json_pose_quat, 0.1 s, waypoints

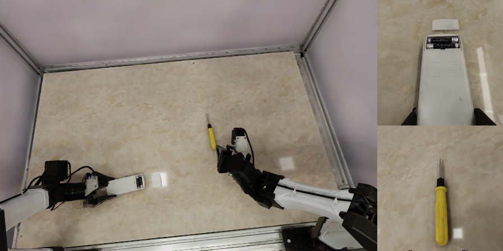R 305 -141 78, 80 25 -55, 6 -94 -35, 34. L 221 256 18, 10 -82 -56, -99 -13 1, 53. Camera 53 -12 896, 39 -2 -92, -9 -100 -2
{"right": {"position": [0.305, -0.141, 0.078], "rotation": [0.169, -0.878, 0.054, -0.444], "gripper": 0.034}, "left": {"position": [0.221, 0.256, 0.018], "rotation": [0.312, 0.666, -0.581, 0.349], "gripper": 0.053}}

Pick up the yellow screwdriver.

{"right": {"position": [0.313, -0.139, 0.075], "rotation": [0.169, -0.879, 0.053, -0.443]}, "left": {"position": [0.221, 0.256, 0.030], "rotation": [0.307, 0.670, -0.579, 0.348], "gripper": 0.040}}
